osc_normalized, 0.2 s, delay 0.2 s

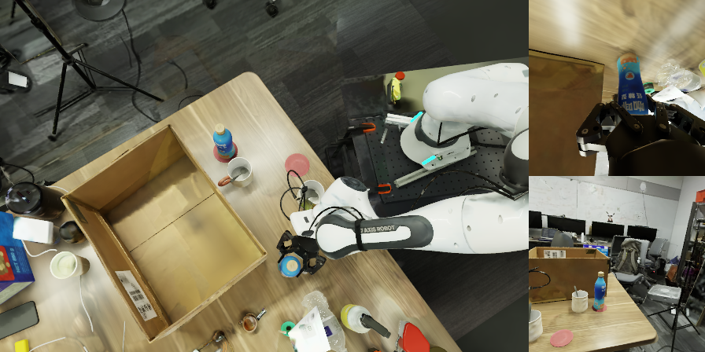R 491 337 121, 49 49 -72, -71 71 0, 60. Camera 570 360 1233, -4 -27 -96, -99 14 0

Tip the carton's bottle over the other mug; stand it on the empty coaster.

[-0.010, -0.022, 0.134, -0.002, 0.000, 0.097, 0.51]
